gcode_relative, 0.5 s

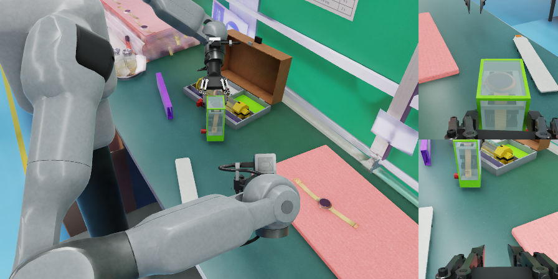R 330 -293 128, 35 69 -64, 89 -45 0, 32. L 430 37 104, -40 -75 -52, -88 47 1, 58. Camera -64 -776 793, 38 65 -66, 87 -50 0

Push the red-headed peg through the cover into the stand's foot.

T1 G91 G1 X-0.5 Y-0.6 Z-0.7 A0.0 B0.0 C0.0 S32.3
T2 G91 G1 X0.9 Y0.1 Z-13.2 A0.0 B-0.1 C-0.3 S81.8
